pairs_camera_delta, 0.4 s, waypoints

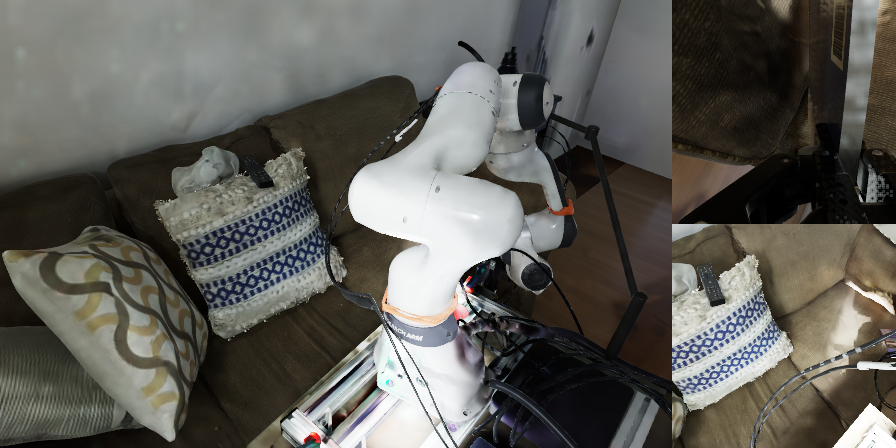R 517 96 1414, 15 -8 98, -5 -100 -7, 12. Camera 1158, 0 -82 -57

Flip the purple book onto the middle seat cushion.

position x=-68 y=-39 z=-20 rotation rx=-5.5 ry=-3.9 rz=-2.3 grip=-12
